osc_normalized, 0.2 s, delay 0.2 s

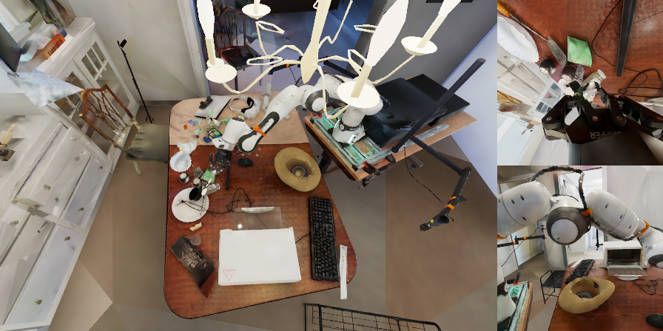R 887 -102 132, 59 23 -77, -66 68 -30, 44. Camera 991 578 1195, -24 -49 -84, -90 43 0

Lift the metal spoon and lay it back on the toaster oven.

[0.004, -0.016, 0.007, -0.022, 0.009, 0.021, 0.91]
